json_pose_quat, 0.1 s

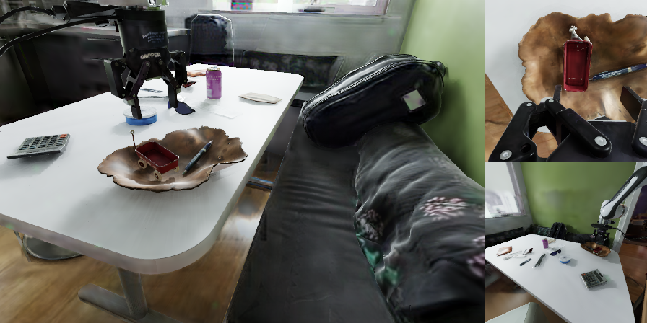R 520 -81 150, 4 1 -100, 100 -1 3, 76. Camera 263 -506 317, 67 54 -50, 64 -76 4
{"arm": {"position": [0.520, -0.081, 0.150], "rotation": [0.008, 0.712, 0.702, 0.017], "gripper": 0.076}}

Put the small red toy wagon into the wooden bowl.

{"arm": {"position": [0.508, -0.081, 0.155], "rotation": [0.005, 0.715, 0.699, 0.004]}}
